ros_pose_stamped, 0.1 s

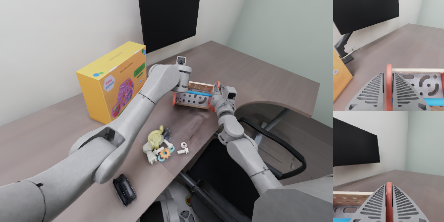R 593 -429 187, 95 -31 -5, -31 -95 0, 16. L 662 -207 179, 77 -25 -58, -31 -95 0, 25. Base. Head -12 48. Camera 47 11 625, 65 -19 -74, -18 -98 9
right_pose: {position: {x: 0.5932, y: -0.4292, z: 0.1871}, orientation: {x: 0.717, y: -0.113, z: 0.679, w: 0.109}}
right_gripper: {position: 0.0162}
left_pose: {position: {x: 0.6623, y: -0.2073, z: 0.1791}, orientation: {x: 0.879, y: -0.141, z: 0.451, w: 0.070}}
left_gripper: {position: 0.0248}
base: {forward: 0.0000, left: 0.0000, turn_left: 0.000}
head: {pan: -0.203, tilt: 0.842}

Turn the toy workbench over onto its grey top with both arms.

right_pose: {position: {x: 0.5933, y: -0.4292, z: 0.1872}, orientation: {x: 0.718, y: -0.113, z: 0.678, w: 0.109}}
right_gripper: {position: 0.0000}
left_pose: {position: {x: 0.6618, y: -0.2125, z: 0.1837}, orientation: {x: 0.870, y: -0.141, z: 0.466, w: 0.076}}
left_gripper: {position: 0.0267}
head: {pan: -0.203, tilt: 0.841}
